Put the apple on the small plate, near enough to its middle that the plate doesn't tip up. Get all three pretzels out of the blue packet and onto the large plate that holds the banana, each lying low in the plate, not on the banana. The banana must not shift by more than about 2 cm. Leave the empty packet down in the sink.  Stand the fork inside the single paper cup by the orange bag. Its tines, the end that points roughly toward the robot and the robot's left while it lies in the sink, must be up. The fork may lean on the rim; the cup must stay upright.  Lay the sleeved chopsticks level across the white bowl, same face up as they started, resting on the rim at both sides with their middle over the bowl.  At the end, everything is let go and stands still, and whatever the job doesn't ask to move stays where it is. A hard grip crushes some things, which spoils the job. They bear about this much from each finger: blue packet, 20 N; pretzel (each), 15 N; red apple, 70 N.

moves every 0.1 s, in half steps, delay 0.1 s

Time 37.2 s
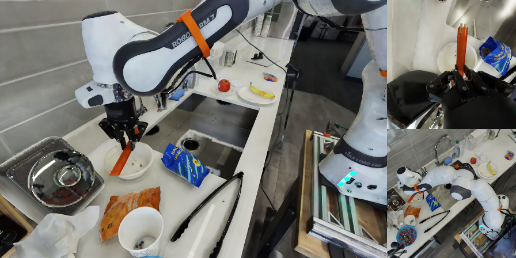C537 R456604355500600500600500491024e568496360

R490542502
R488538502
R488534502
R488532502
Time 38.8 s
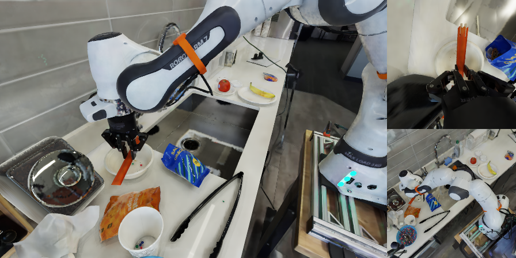C537 R455613355500600499600500490024e566500360

R500504500
R502504500
R504504501
R504504501
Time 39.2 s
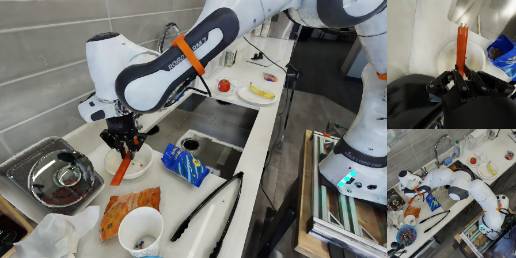C537 R454613355499600499600501491024e565501360

R506504501
R506504501502500500520
R506504501502500498520
R506504501502500498519
R505498503502500500510
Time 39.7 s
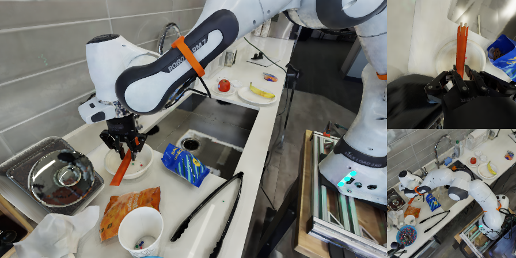C537 R455614355500600500600500491038e565501359

R501488504
R498484502
R498486502
R502488502
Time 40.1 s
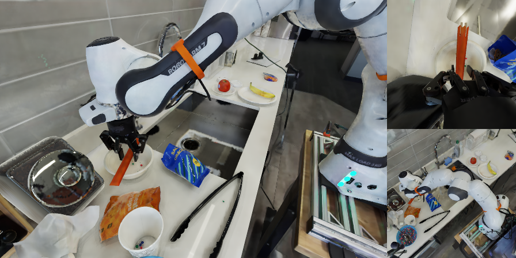C537 R455615355500600500600500491044e565502359

R504490501
R506492499
R508496499
R508500499
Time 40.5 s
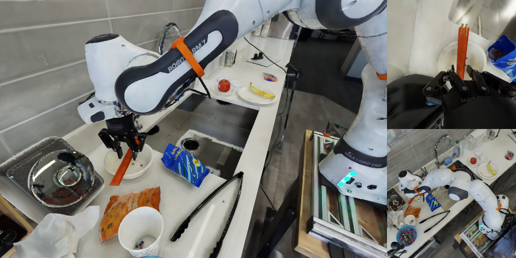C537 R454614355499600500600501491044e565501359

R510476500
R510450500
R523430504500516498540
R538420508500530498540
